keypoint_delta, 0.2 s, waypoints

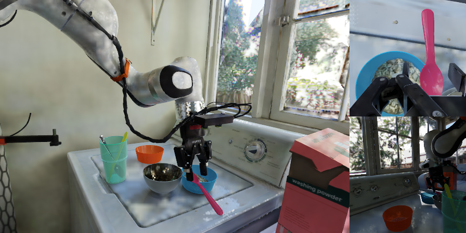R 83 274 576, 17 97 -19, -74 -1 -67, 55. Camera 348, 1 17 98, 100 -6 0

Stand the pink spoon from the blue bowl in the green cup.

R495507499498502507491501503
